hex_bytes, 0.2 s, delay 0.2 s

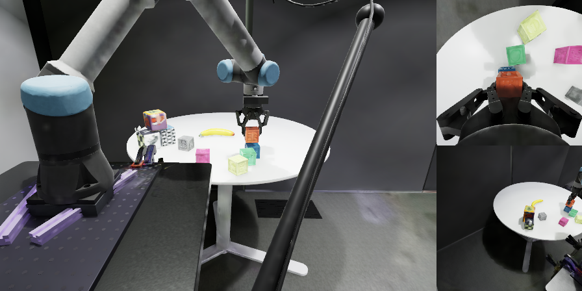R 136 330 1015, 0 100 -1, -100 0 -1, 50. Camera 436, 0 36 93, 100 0 0

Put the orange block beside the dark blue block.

6327918098037FD89FE15
